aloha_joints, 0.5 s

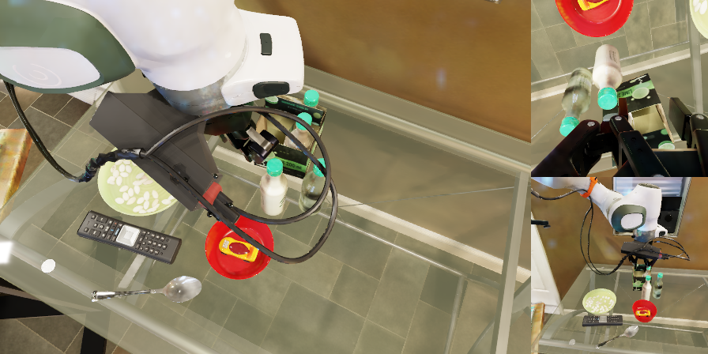R joints 2 10 1 -115 12 132 -49, 618 70 229, 11 17 -98, -72 69 4, 44. Camera 639 -186 633, 3 45 -89, 100 -7 0
[0.040, 0.183, 0.023, -1.999, 0.203, 2.303, -0.861, 0.50]

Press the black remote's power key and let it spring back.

[0.079, 0.029, 0.013, -2.303, 0.118, 2.448, -0.492, 0.04]
